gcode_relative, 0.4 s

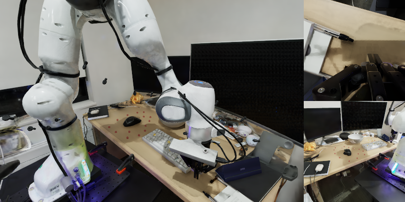R 232 -425 48, 0 -2 -100, -2 100 -2, 7. Camera -217 -560 503, 76 56 -34, 58 -81 -4

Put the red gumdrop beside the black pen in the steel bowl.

G91 G1 X78.2 Y57.6 Z52.5 A0.0 B0.0 C0.0 S0.3
